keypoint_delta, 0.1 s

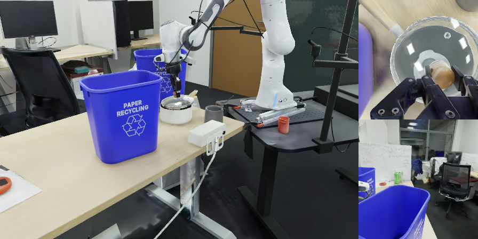R -13 456 1384, 12 99 2, 29 -1 -96, 37. Camera 593, 0 40 92, 100 1 0

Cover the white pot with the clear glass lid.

R490507497507500467486501538
